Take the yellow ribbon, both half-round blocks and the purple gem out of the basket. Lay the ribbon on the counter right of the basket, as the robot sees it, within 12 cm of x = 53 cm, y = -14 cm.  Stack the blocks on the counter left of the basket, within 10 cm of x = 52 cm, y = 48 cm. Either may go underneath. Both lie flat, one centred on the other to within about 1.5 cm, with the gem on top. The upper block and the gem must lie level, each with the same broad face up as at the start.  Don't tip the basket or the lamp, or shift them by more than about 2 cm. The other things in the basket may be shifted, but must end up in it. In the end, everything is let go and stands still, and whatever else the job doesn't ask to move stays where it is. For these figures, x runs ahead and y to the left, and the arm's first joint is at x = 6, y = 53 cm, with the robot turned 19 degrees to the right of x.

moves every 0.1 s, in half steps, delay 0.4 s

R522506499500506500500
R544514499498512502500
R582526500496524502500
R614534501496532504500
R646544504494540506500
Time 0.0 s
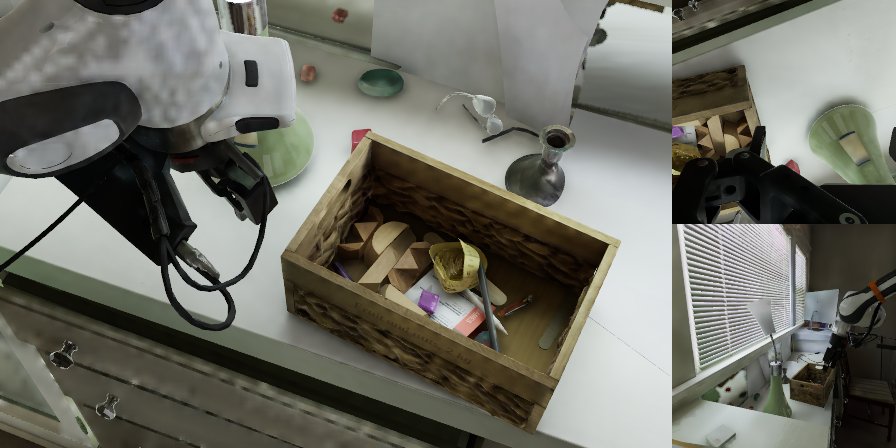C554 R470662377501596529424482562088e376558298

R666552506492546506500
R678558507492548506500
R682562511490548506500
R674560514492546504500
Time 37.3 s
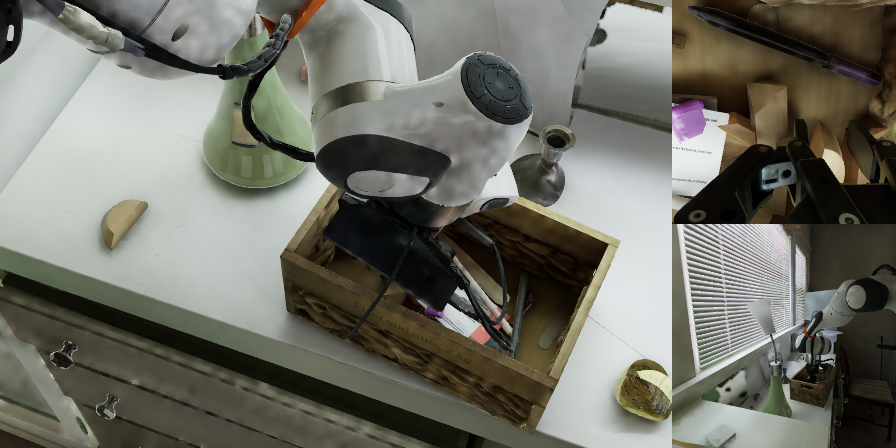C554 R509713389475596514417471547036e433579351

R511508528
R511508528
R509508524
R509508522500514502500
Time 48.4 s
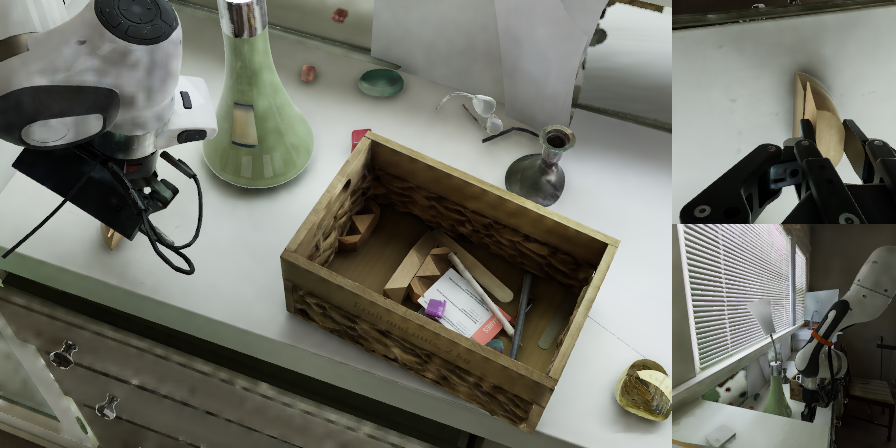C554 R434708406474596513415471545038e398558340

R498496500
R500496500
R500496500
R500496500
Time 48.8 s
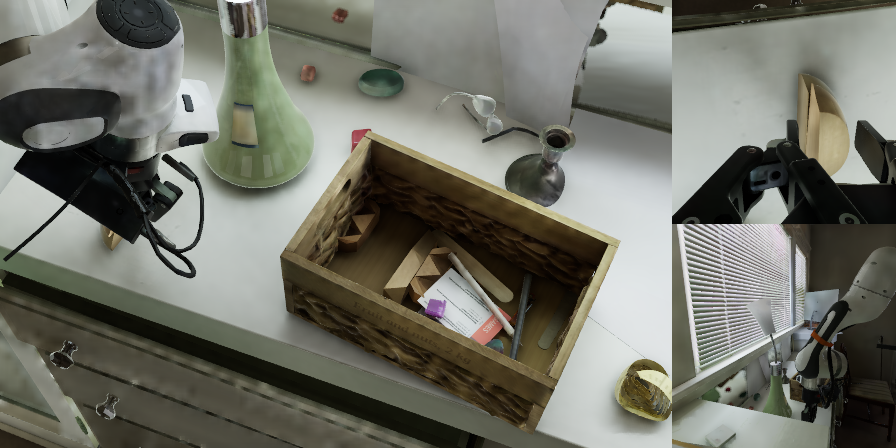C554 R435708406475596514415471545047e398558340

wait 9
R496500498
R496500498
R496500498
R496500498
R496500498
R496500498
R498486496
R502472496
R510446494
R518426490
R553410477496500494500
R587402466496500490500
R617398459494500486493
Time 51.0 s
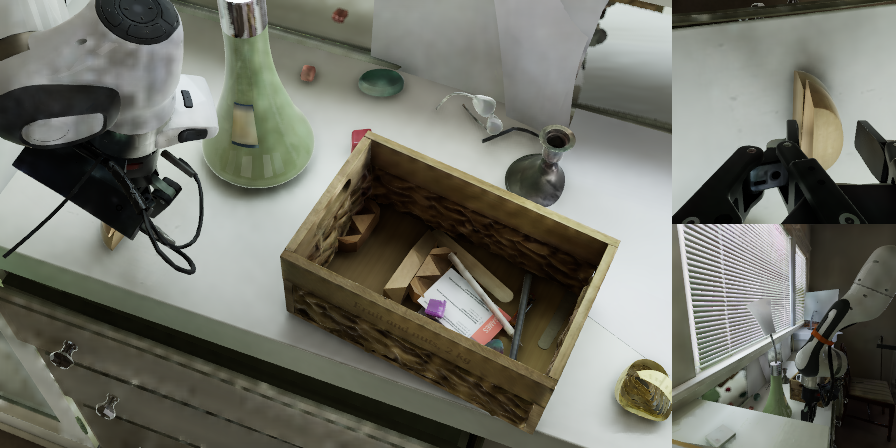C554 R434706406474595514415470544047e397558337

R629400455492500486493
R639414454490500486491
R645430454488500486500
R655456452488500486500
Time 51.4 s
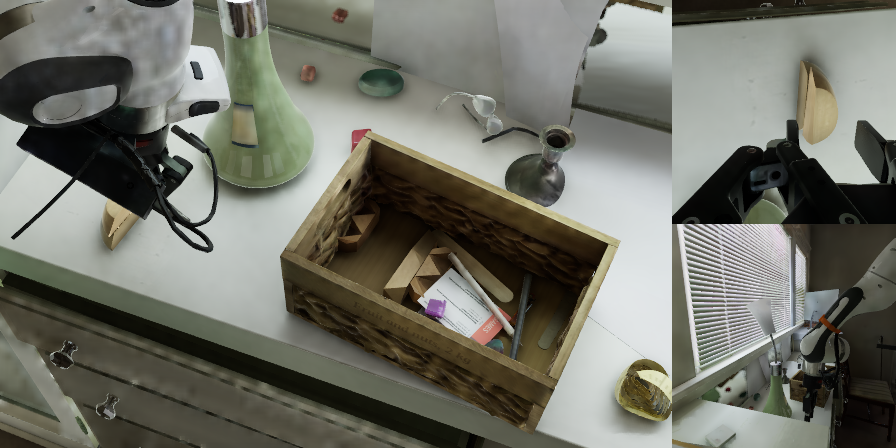C554 R446691401478597513413474541042e393556328

R661478452488498486500
R667500450488494486500
R671518452486492488500
R673526452486490488500
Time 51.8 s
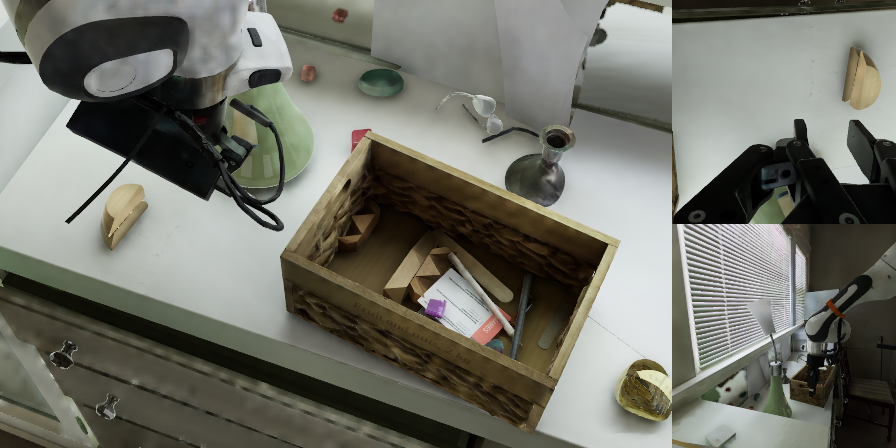C554 R465679394485598511411481542036e394555324

R675530454486490488500
R677534453486490488500
R679536453486490488500
R669546458486490490500
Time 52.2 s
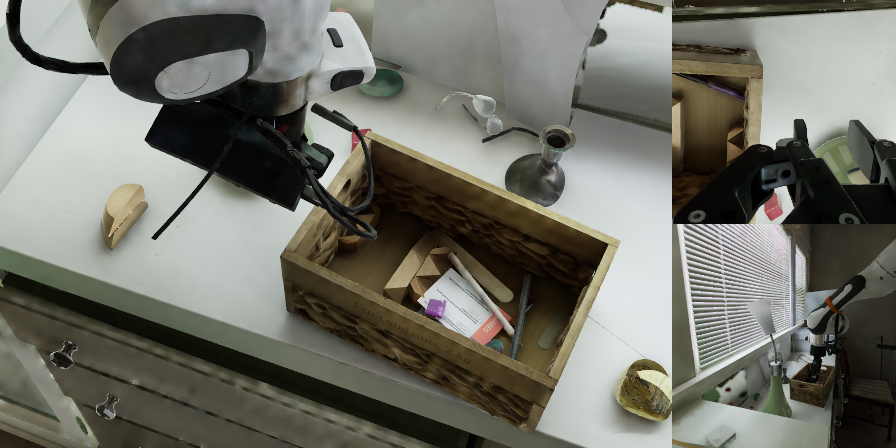C554 R487678386491599509409488540036e401557329

R657556464488490490500
R629566475488492492500
R608574483492494494500
R584566496494494494500
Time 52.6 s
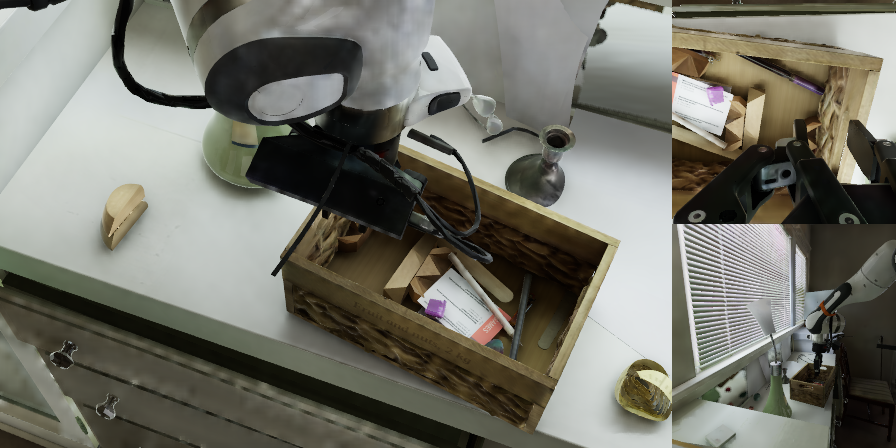C554 R507680379496600505408494538036e410561335

R568556502496496494500
R550540507498498494500
R538526511
R530518511
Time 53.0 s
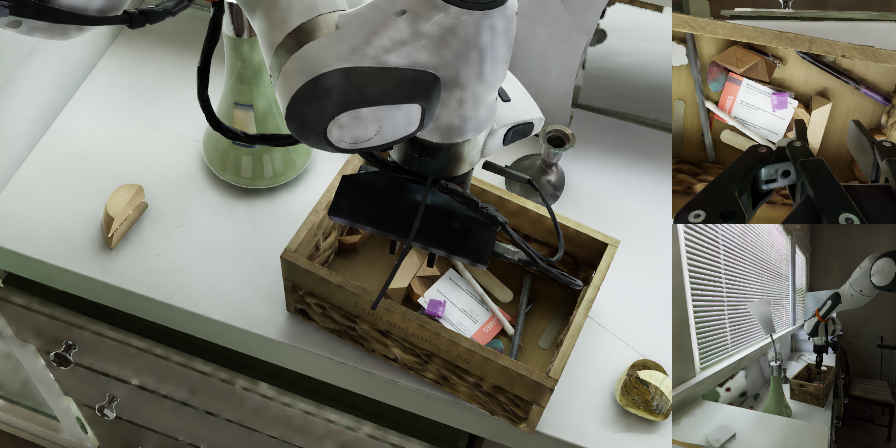C554 R520688374498600500406498535036e420566341

R528516509
R526516509
R524518509
R520518507
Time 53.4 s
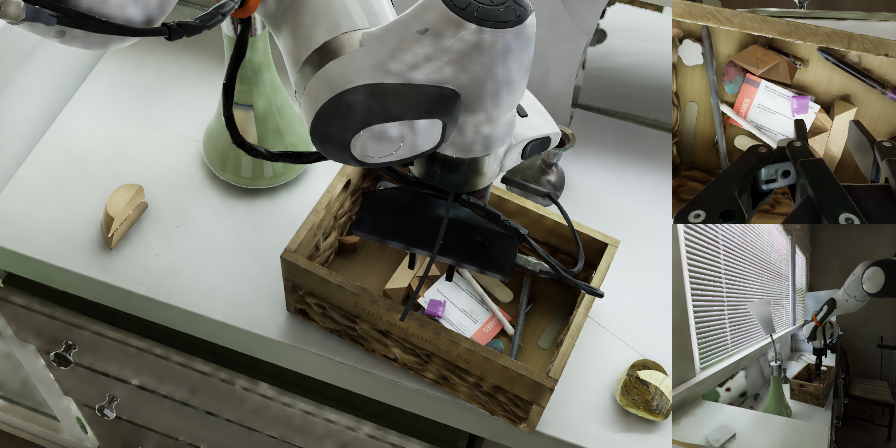C554 R524691373499600499406499535036e423569344

R514514506
R508508506
R504502504
R500496504
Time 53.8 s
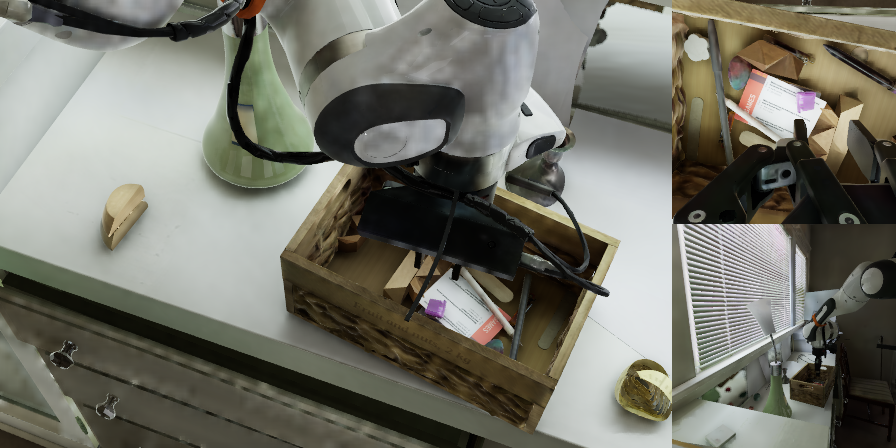C554 R526692374500600499406500535036e424570344

R498496502
R496496500
R494498498
R494498498
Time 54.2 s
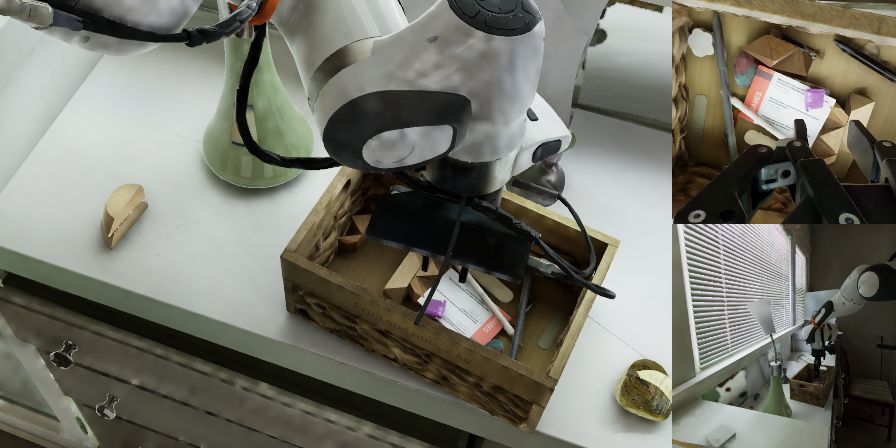C554 R527693375500600499406501534036e426571345

R494498498
R494498498
R494498498
R494498498
R490526492
R486552488
R490550488
R494562490
R500564496
R504562498
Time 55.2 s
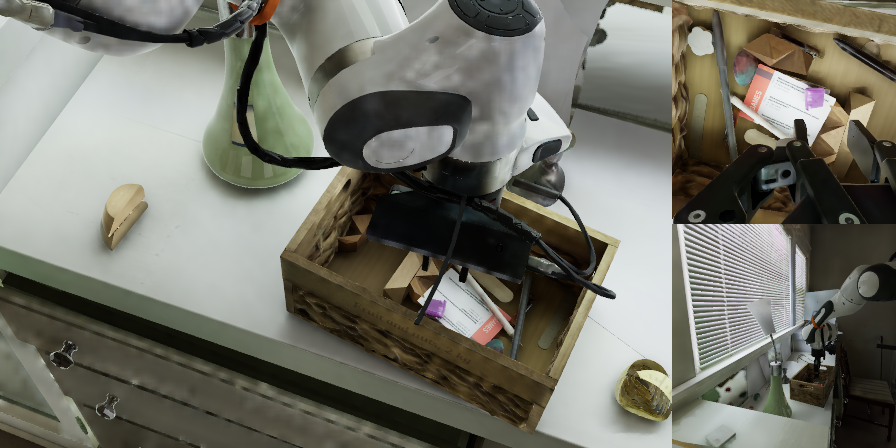C554 R526695374500600500406500534036e426572345

R506558500
R508550500
R508536500
R508530500
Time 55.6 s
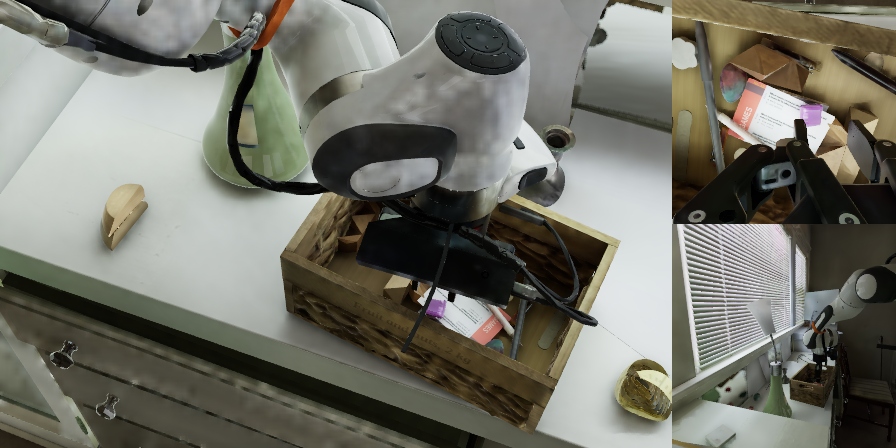C554 R525703373500600500406500535036e428573346

R508526500
R508522500
R508524500
R508524500
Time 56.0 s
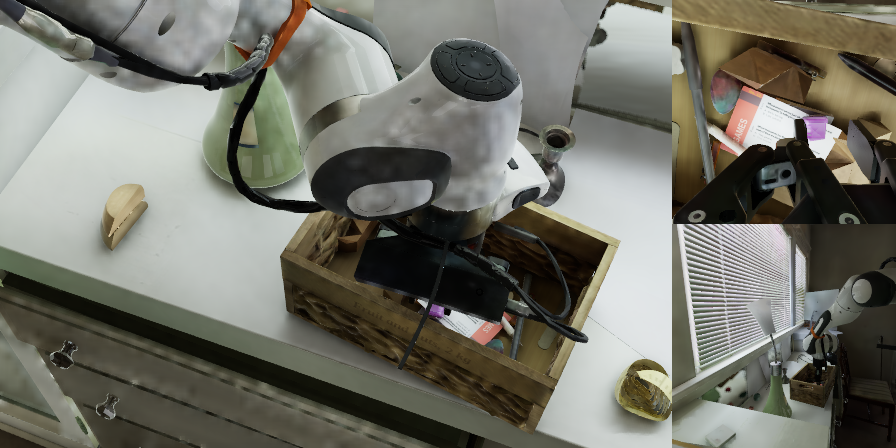C554 R525708373500600500406500535036e430575348

R508524500
R508524502
R508520502
R508518502
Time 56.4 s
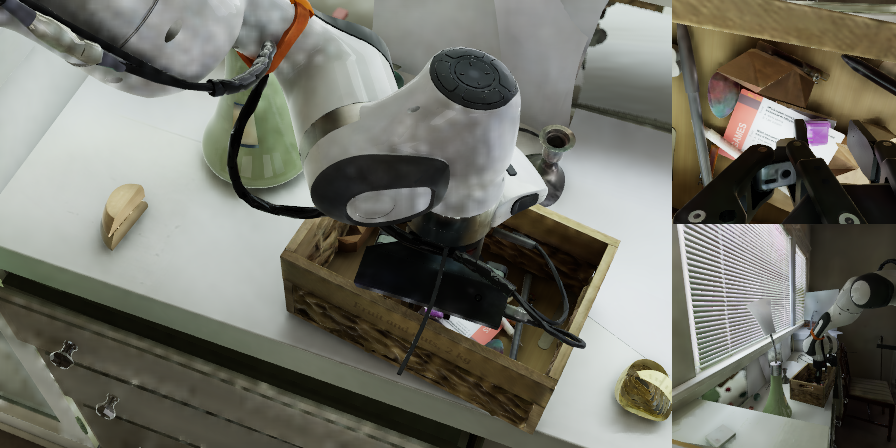C554 R525710373500600500406500535036e431576348

R508514500
R508512500
R508510500
R508510502
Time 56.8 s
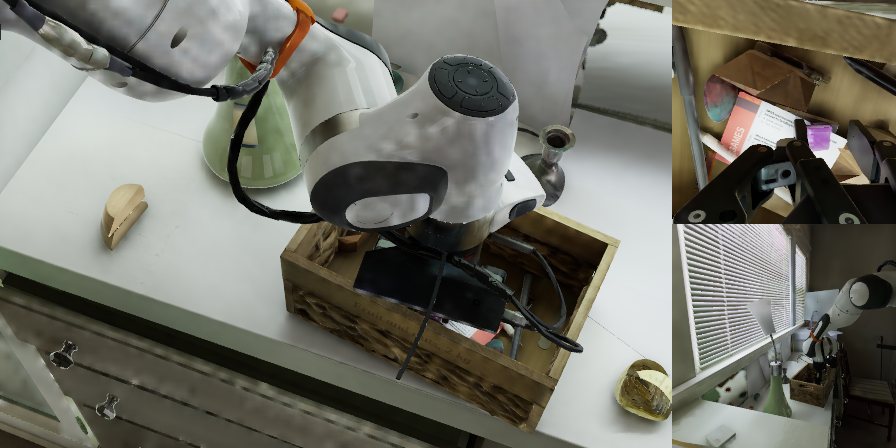C554 R524712373500600500406500535036e432577348

R508510502
R506508502
R506504502500498500464
R506500502500498500464
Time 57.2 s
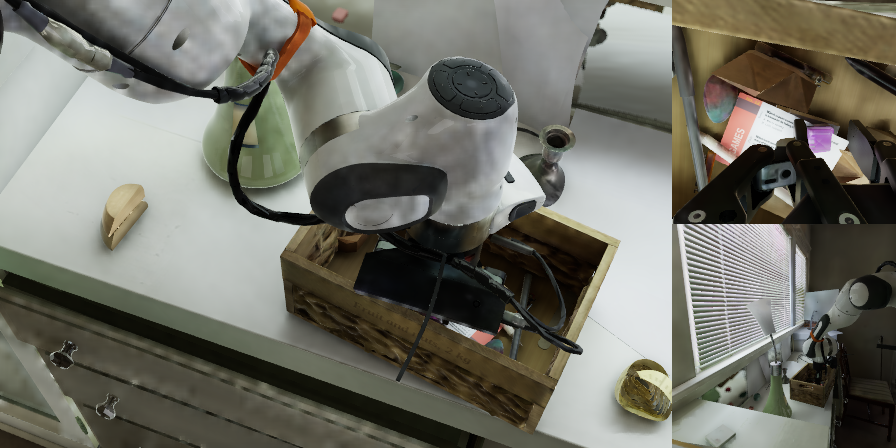C554 R525712373500600500406500535036e432577349

R504500502502500500467
R502498500500500502476
R500500500500500502480
R498498500500500502480
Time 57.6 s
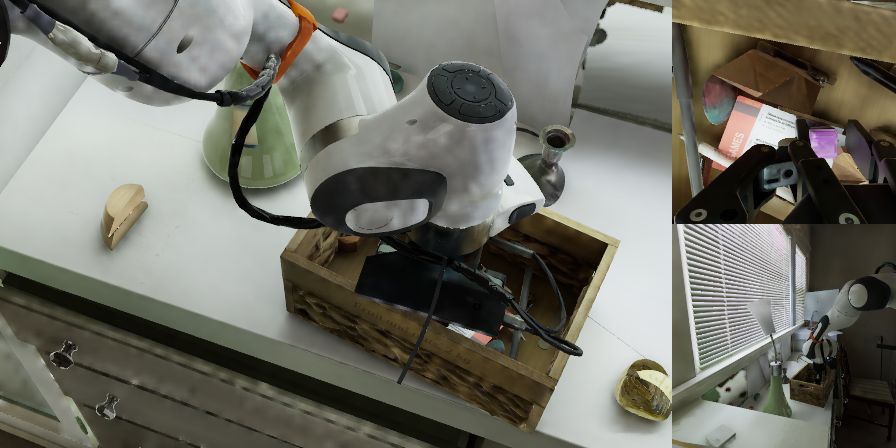C554 R525714373500600500406501534023e433578349

R496498500500500502480
R496498498
R496498498
R496498498
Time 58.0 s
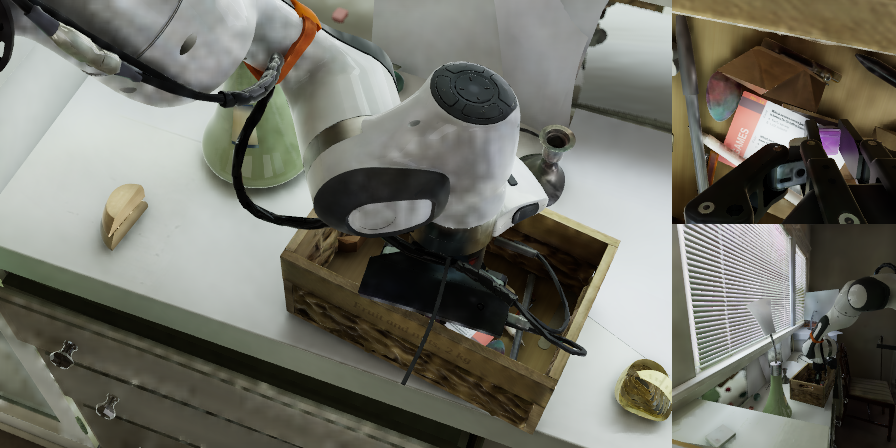C554 R526714373501600500406501534021e433578349

R496500498
hold
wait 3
R498480500
R498462500
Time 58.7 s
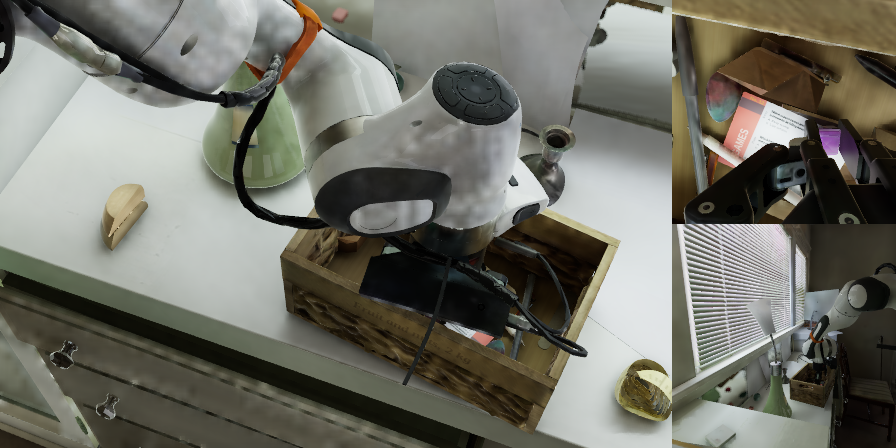C554 R526714373500600500406500534021e433578349

R494428504
R488398504500502498490
R466368511500508498490
R442350515498512498490
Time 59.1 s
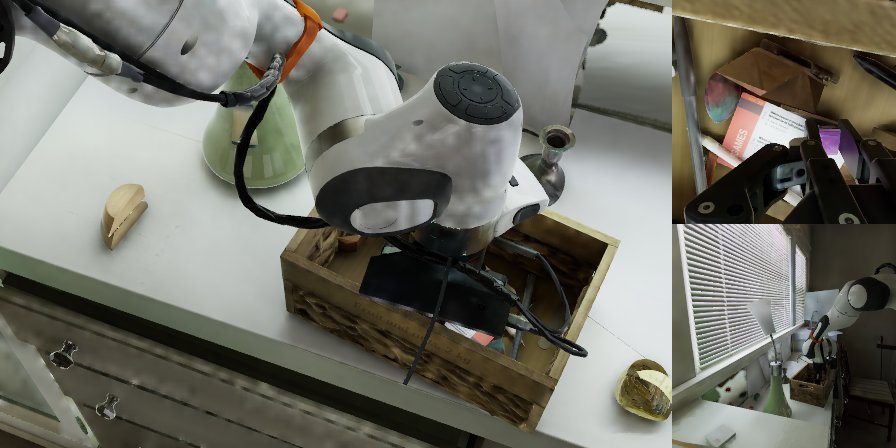C554 R526712373499600500406499534021e432577348

R407358524496518498490
R375374529496520498490
R347410532494522498490
R331440530496522498490
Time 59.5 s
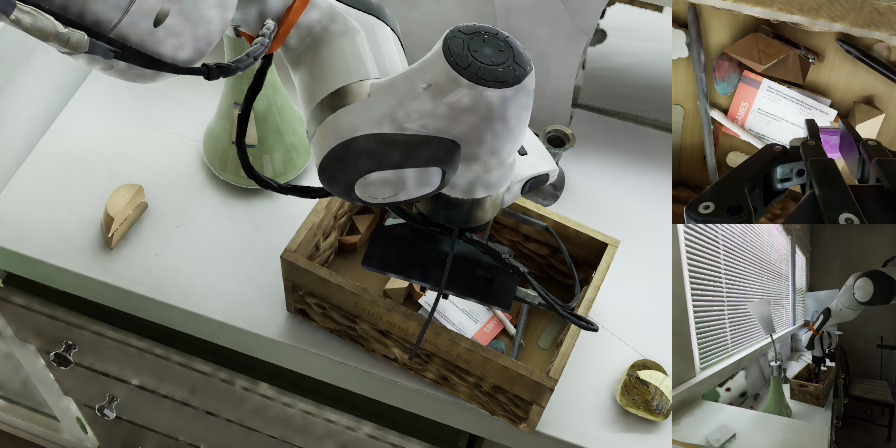C554 R525698376499600503406498535021e426572345

R323468529496522498490
R319486529496522498490
R321494531498522496490
R325498532498520492490
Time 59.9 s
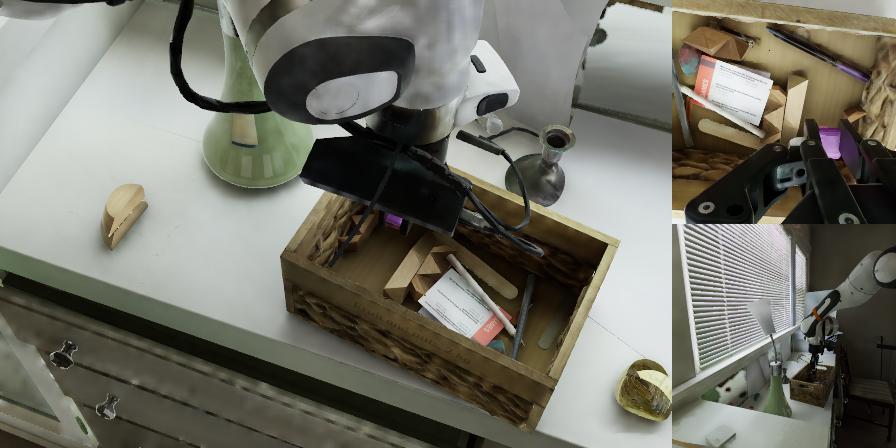C554 R505681385498600502410497544021e411562337

R331504534500520490490
R333508536500520490490
R337520536502520490490
R341530536502520490490
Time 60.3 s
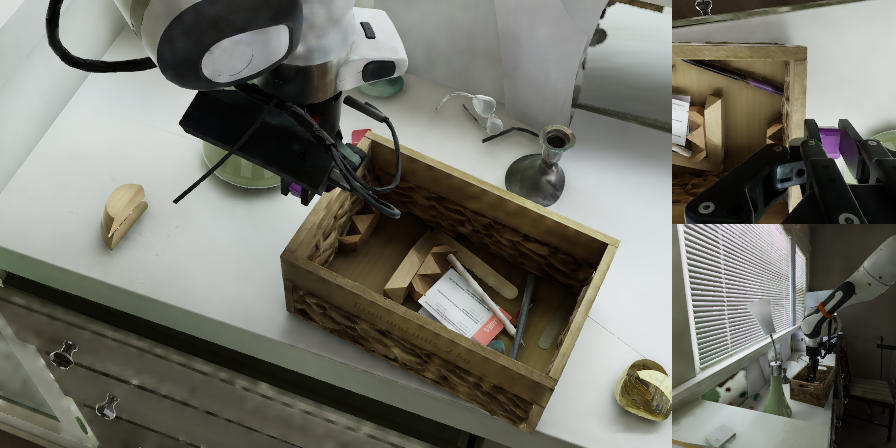C554 R483680391495600500414496551021e400557331

R357540534502518490490
R369546531502516490490
R393542525502514490490
R410538520502512492490
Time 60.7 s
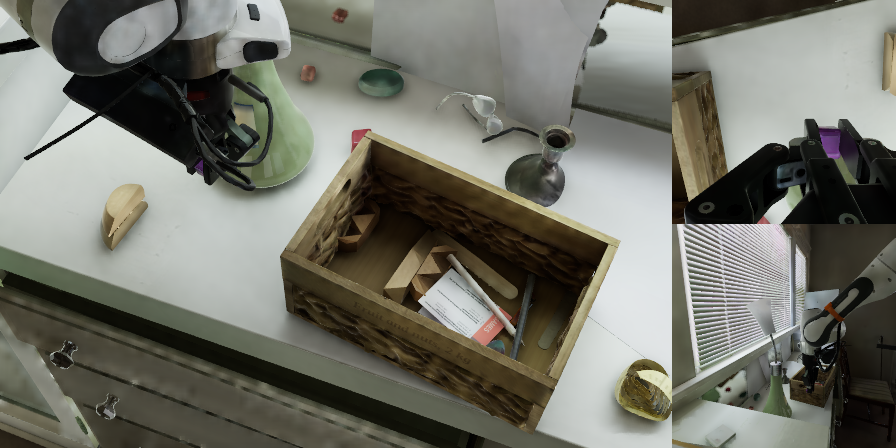C554 R455684400496600499419497558021e391555325

R436526514504512492490
R456518511504510494490
R474512507504508494490
R486506504504506494490
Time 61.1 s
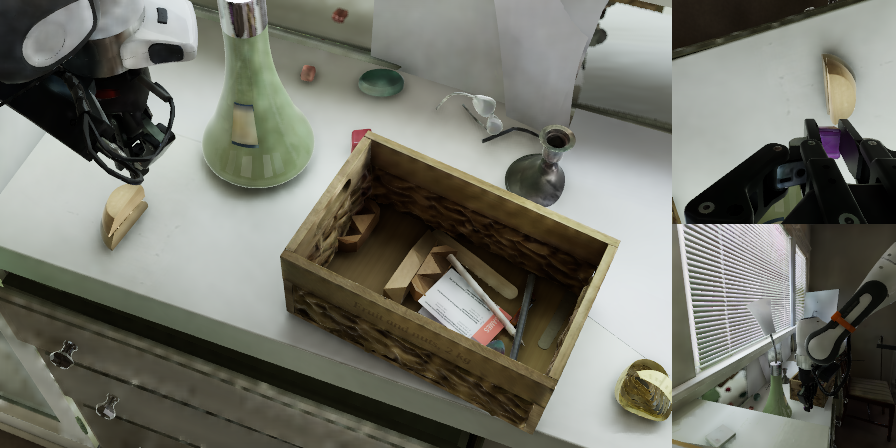C554 R438690404497600498421499562021e388555325

R492504502504506494490
R494504502504506494490
R494504502504506494490
R494504502504504494490
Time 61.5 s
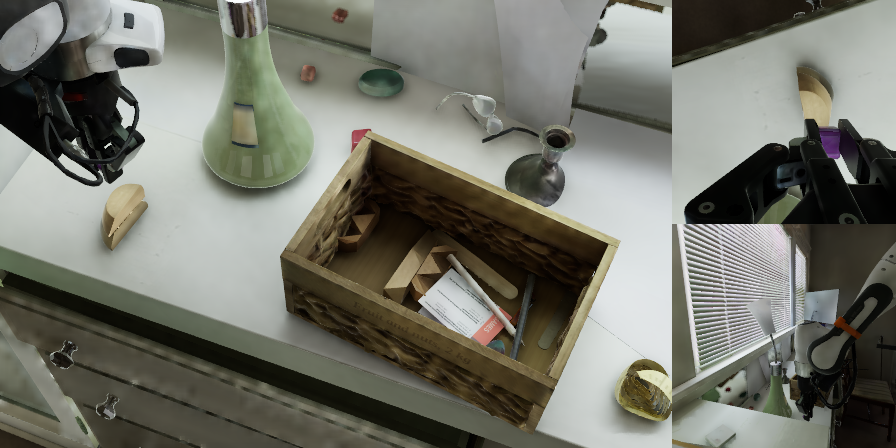C554 R435691405498600498422499563021e387555325

R496502500504502496490
R498500496
R502498496
R504496496
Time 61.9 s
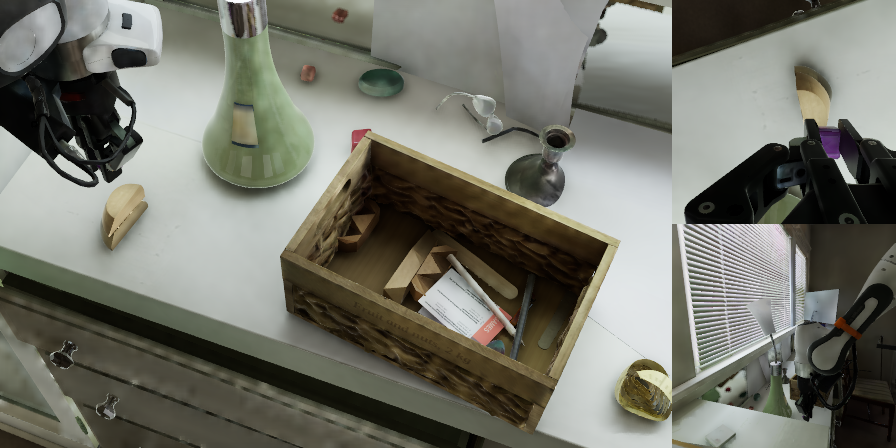C554 R434692406498600499423499564021e387555325

R504496496
R502496498
hold
hold
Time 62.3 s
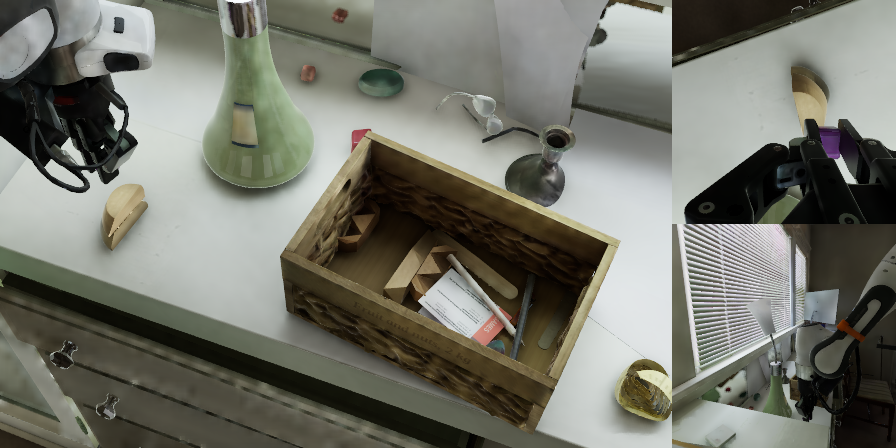C554 R434692406500600500423500564021e387555325

hold
hold
R500522500
R500538498
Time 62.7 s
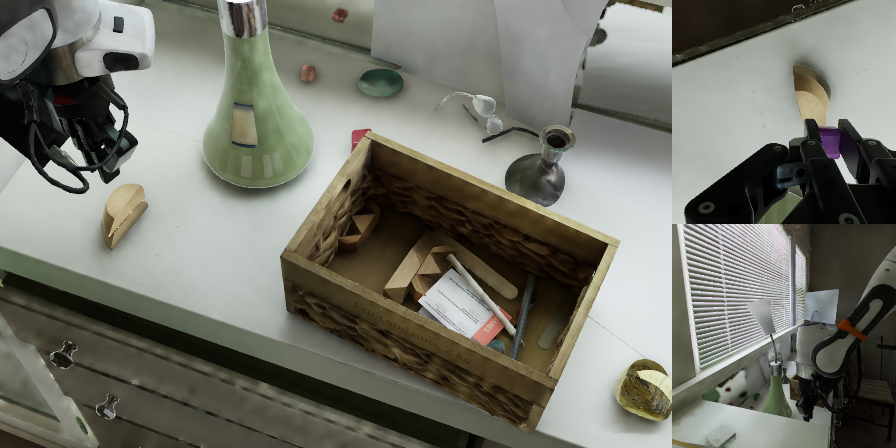C554 R434692406500600500424500565021e387555324

R502548500
R502546502
R504544504
R504538506
R506532506
R504528506
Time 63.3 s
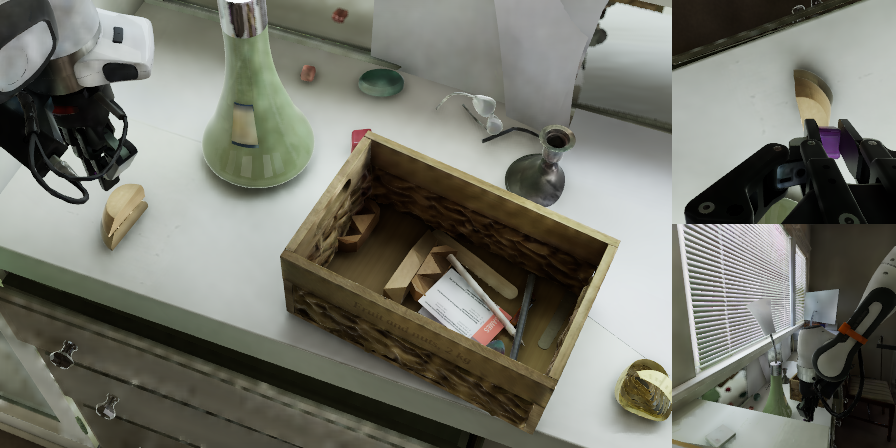C554 R433696405500600500424500565021e388555326

R504526506
R504524506
R504522506
R504520506
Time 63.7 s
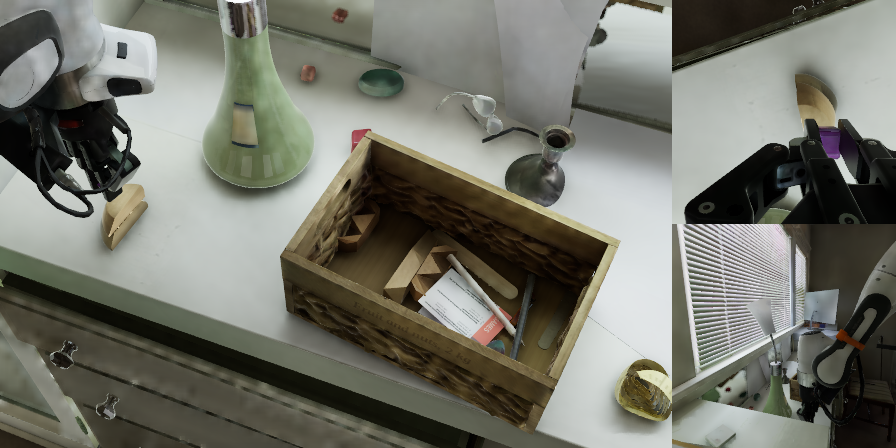C554 R433700405500600500424500565021e390555329

R504520506
R504518504
R504518504
R504516504
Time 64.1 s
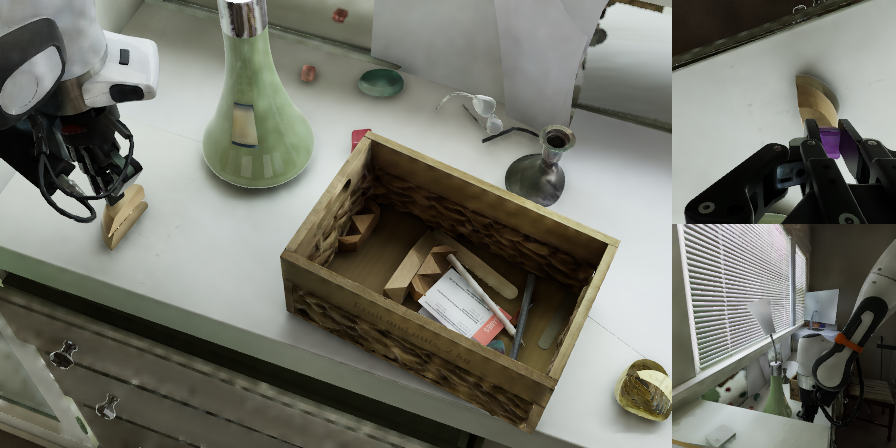C554 R433702405500600500424500565021e391556331

R504516504
R504514504
R504512504
R504510504
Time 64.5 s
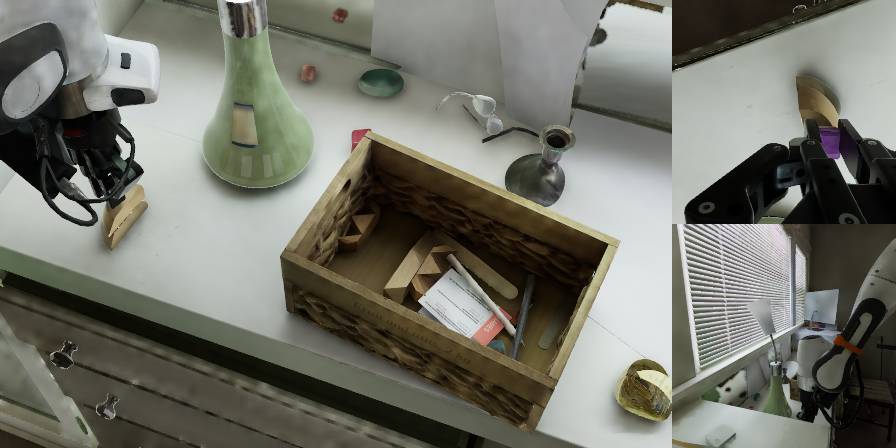C554 R433703405500600500424500565021e392556332

R504510504
R504508504
R504506504
R504502504500500500522
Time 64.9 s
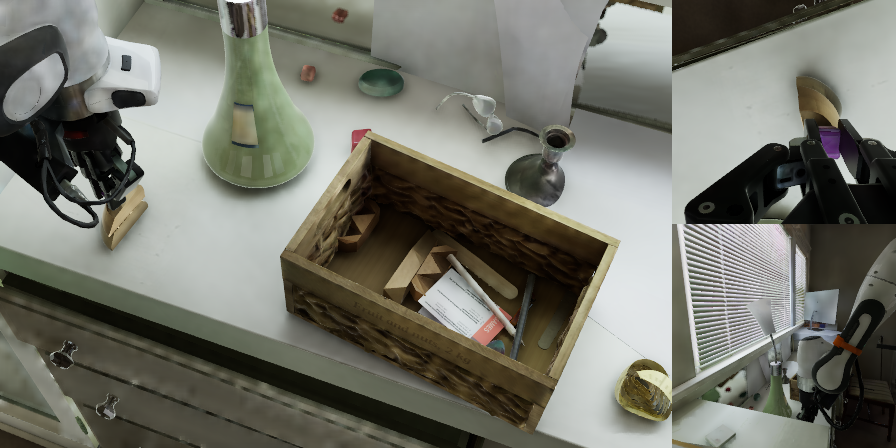C554 R433703405500600500424500565021e392556333

R504500504500500500522
R502498504500500500522
R502498504500500500514
R502498502500500500506
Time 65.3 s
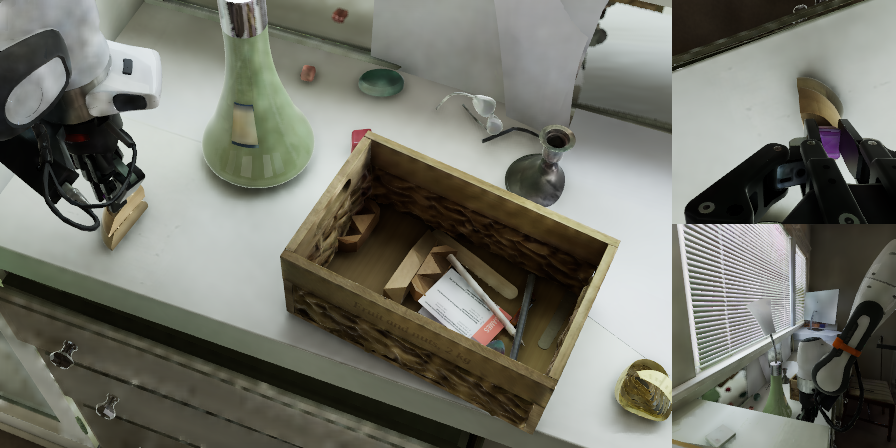C554 R434705405500600500424500565024e393556334

hold
hold
hold
hold
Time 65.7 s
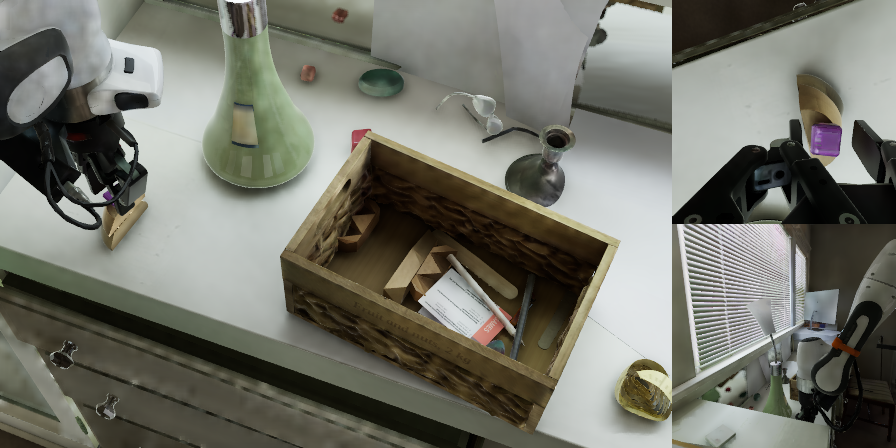C554 R434704406500600500424500565042e393556334

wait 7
R498468498
R498436498
R498400486498500500511
R493374474500500500511
R489366454502500498526
R486370438502500498517
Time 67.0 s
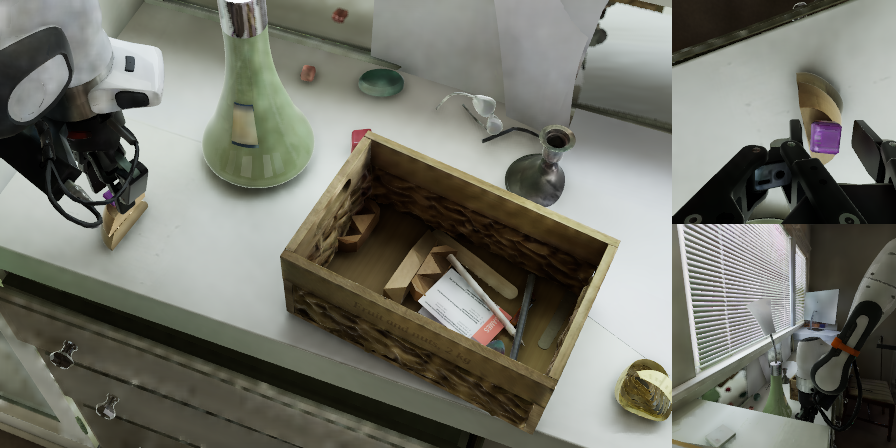C554 R434701406499600500424500565044e390556330

R487408446502498498517
R487448458502498498509
R487482470
R489500478
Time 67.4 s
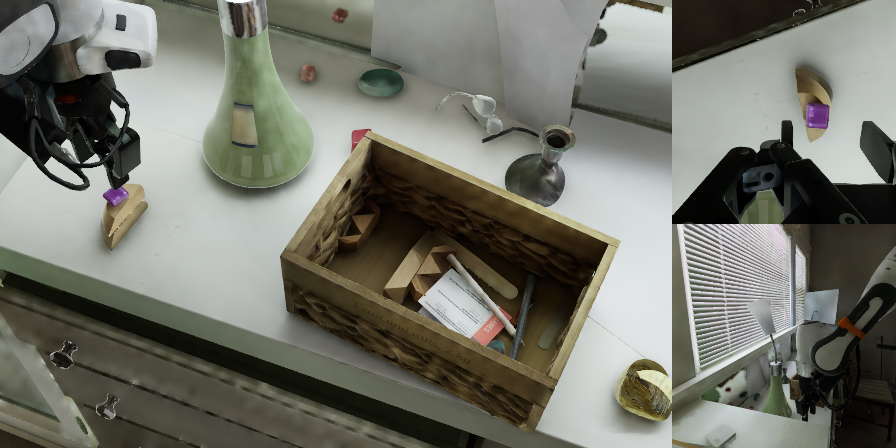C554 R434686403499600499424500565062e385555320

R494504484
R496502488
R498498490
R498496494
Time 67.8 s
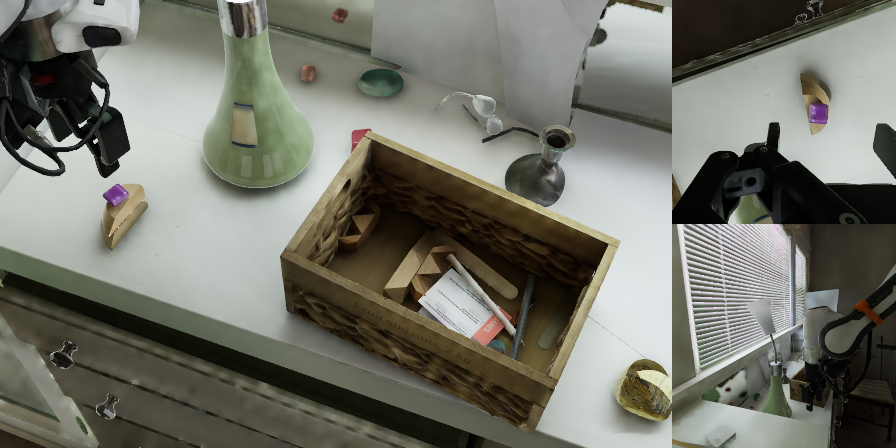C554 R433679399500600500424500565071e379555310

R500496496
R500496498
hold
hold
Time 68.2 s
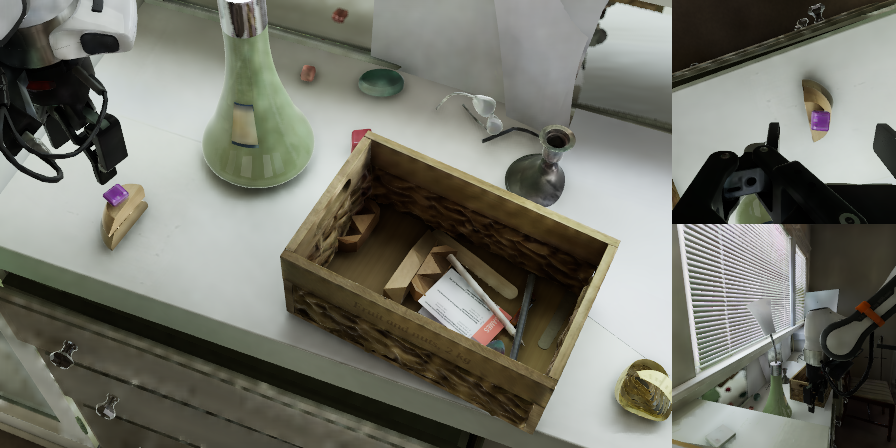C554 R433680398500600499424500565071e379555309

hold
hold
hold
hold
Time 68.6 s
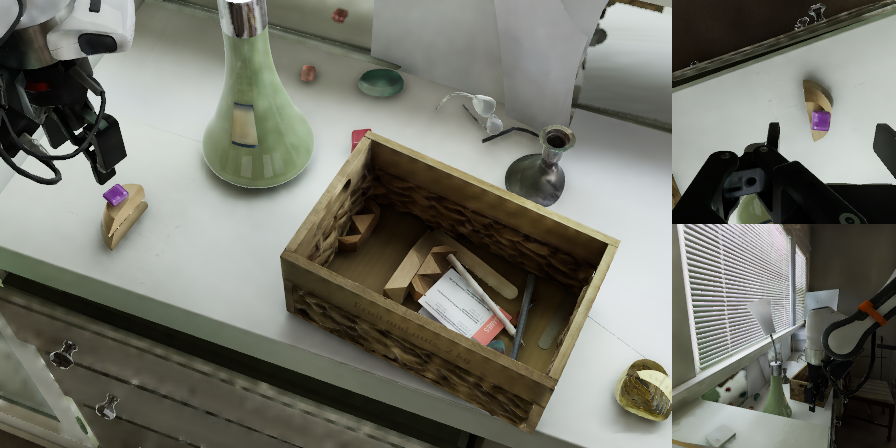C554 R433679398500600500424500564071e378556308

hold
hold
hold
hold
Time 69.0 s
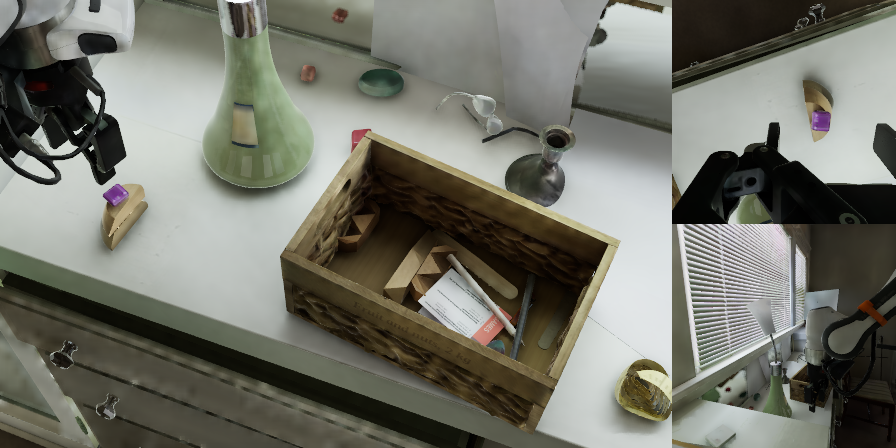C554 R433679398500600500424500564071e378556308

hold
hold
hold
hold
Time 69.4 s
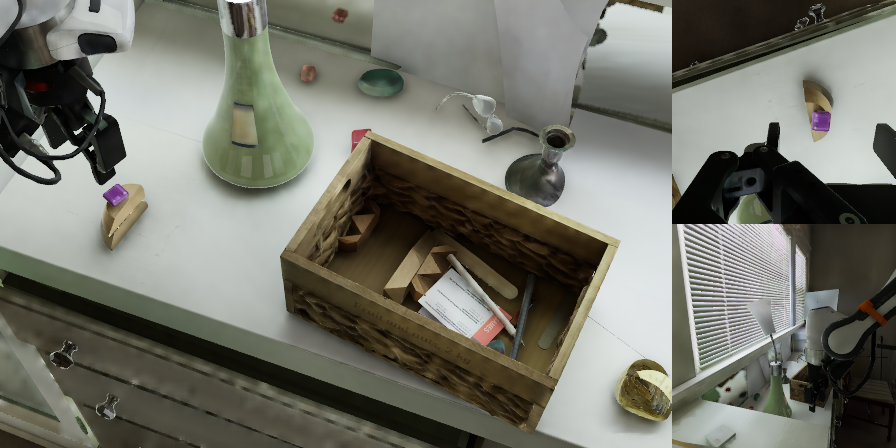C554 R433679398500600500424500564071e378556308

hold
hold
hold
hold
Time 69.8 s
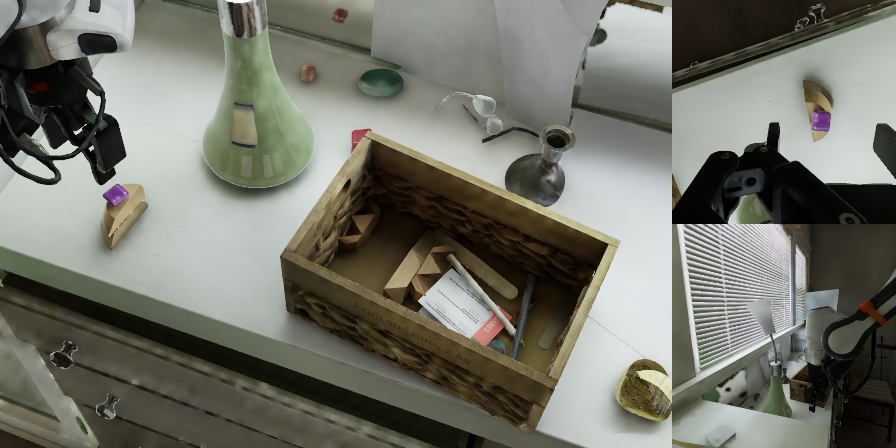C554 R433679398500600500424500564071e378556308

done
